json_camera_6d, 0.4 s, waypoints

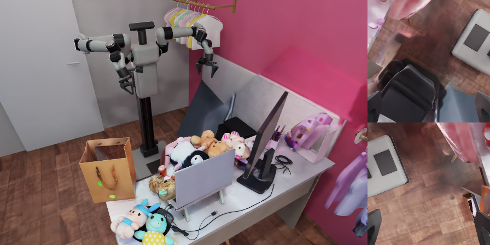R -293 -191 1263, 34 75 57, 13 56 -82, 89. L 142 -312 1444, -14 92 36, -86 -29 41, 89. Base. Camera 1013, 0 -83 -56
{"right": {"position": [-0.293, -0.191, 1.263], "rotation": [0.932, -0.351, -0.089, 0.132, 0.557, -0.820], "gripper": 0.089}, "left": {"position": [0.142, -0.312, 1.444], "rotation": [-0.484, 0.254, -0.837, -0.864, -0.292, 0.411], "gripper": 0.089}, "base": [0.000, 0.000, 0.000]}

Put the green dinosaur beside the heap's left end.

{"right": {"position": [-0.294, -0.191, 1.262], "rotation": [0.932, -0.352, -0.090, 0.132, 0.558, -0.819], "gripper": 0.089}, "left": {"position": [0.142, -0.312, 1.445], "rotation": [-0.483, 0.255, -0.838, -0.864, -0.293, 0.409], "gripper": 0.090}, "base": [0.017, -0.010, -0.001]}
